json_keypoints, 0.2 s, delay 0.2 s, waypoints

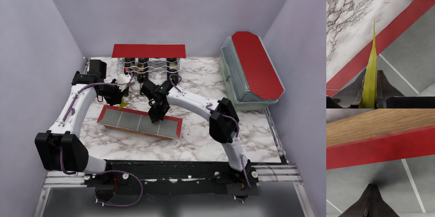R 254 82 82, 8 13 -99, -53 -84 -15, 0. L 320 245 172, 34 -43 -84, -83 -56 -5, 7. Camera -110 43 852, 49 -1 -87, -1 -100 0
{"right": {"points": [244.5, 66.2, 200.6, 259.6, 90.1, 83.6, 249.1, 73.4, 80.5]}, "left": {"points": [279.3, 296.4, 272.2, 308.5, 237.3, 171.0, 331.1, 252.4, 172.3]}}

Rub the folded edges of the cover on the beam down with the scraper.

{"right": {"points": [241.4, 63.1, 189.6, 253.1, 80.0, 71.0, 242.5, 63.1, 69.2]}, "left": {"points": [238.7, 308.9, 285.6, 270.5, 249.7, 185.7, 287.3, 260.5, 186.7]}}
